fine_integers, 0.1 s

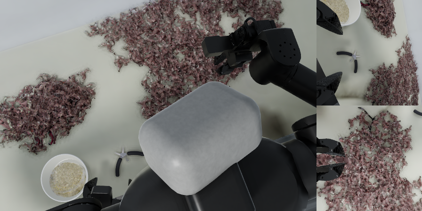R 321 -224 83, 2 26 -97, 99 -12 -1, 18. L 103 200 95, 60 -24 -76, -38 -93 0, 92. Camera 85 64 1162, 17 -6 -98, -34 -94 0
32092,-22407,8298,-22123,-19494,-2761,1762,10289,20012,9513,27822,-5448,10174,9240

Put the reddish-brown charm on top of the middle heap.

37669,-19234,8281,-22137,-19556,-2820,0,10273,20009,9514,27823,-5450,10177,9240
